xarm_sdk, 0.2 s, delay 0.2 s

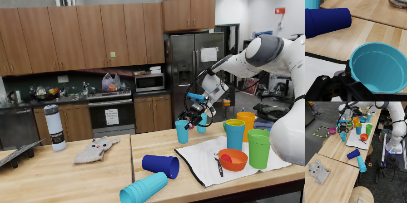R 628 82 118, -23 85 -48, 96 27 1, 73. Camera -207 435 493, 94 -23 -24, -26 -96 -9
arm.set_servo_cartesian([628.2, 82.1, 118.0, 178.6, -61.3, 106.8])
arm.set_gripper_position(703)

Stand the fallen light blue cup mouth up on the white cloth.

arm.set_servo_cartesian([626.0, 82.4, 116.7, 179.1, -61.2, 106.2])
arm.set_gripper_position(320)
